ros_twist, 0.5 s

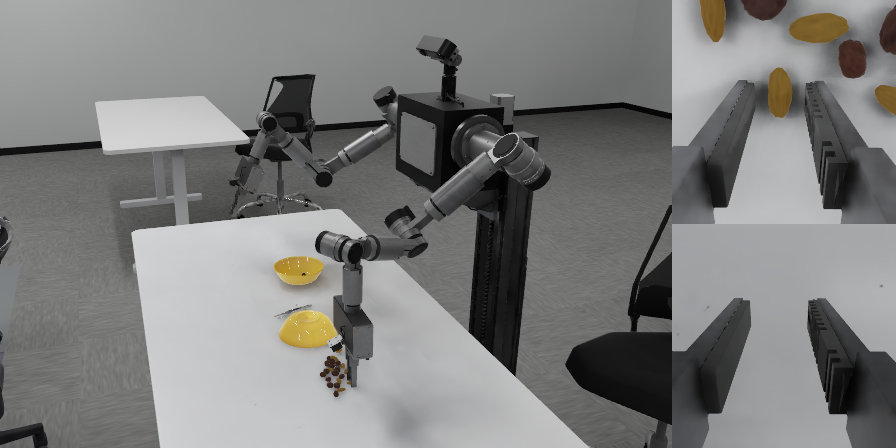R 547 -388 153, 42 0 -91, -1 -100 0, 24. L 458 450 14, 0 1 -100, -7 -100 -1, 21. Camera 940 1680 869, -32 -88 -34, -94 34 0

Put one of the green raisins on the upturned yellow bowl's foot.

right_twist: {linear: {x: 0.000, y: 0.000, z: 0.000}, angular: {x: 0.00, y: 0.00, z: 0.00}}
right_gripper: {position: 0.025}
left_twist: {linear: {x: 0.001, y: 0.001, z: 0.002}, angular: {x: -0.02, y: -0.01, z: 0.00}}
left_gripper: {position: 0.006}
